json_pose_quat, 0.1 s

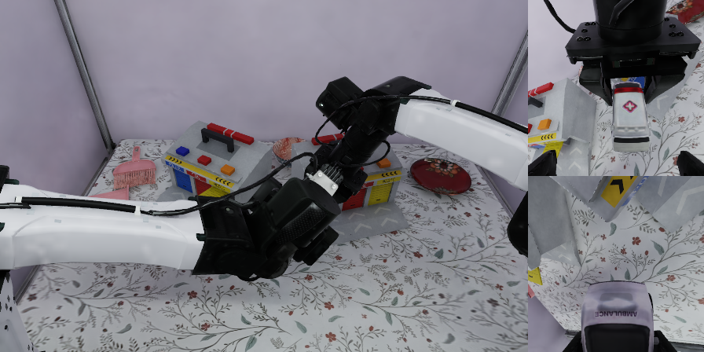R 342 -49 179, 8 41 -91, -48 -78 -40, 44. L 260 -7 225, 86 -27 -43, -47 -75 -46, 91. Camera -173 39 657, 77 2 -64, 2 -100 -1
{"right": {"position": [0.342, -0.049, 0.179], "rotation": [0.216, -0.944, 0.250, 0.016], "gripper": 0.044}, "left": {"position": [0.260, -0.007, 0.225], "rotation": [0.061, -0.771, 0.345, -0.532], "gripper": 0.091}}

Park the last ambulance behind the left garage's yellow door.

{"right": {"position": [0.350, -0.045, 0.189], "rotation": [0.237, -0.939, 0.248, 0.008], "gripper": 0.000}, "left": {"position": [0.260, -0.005, 0.221], "rotation": [0.064, -0.772, 0.348, -0.529], "gripper": 0.092}}
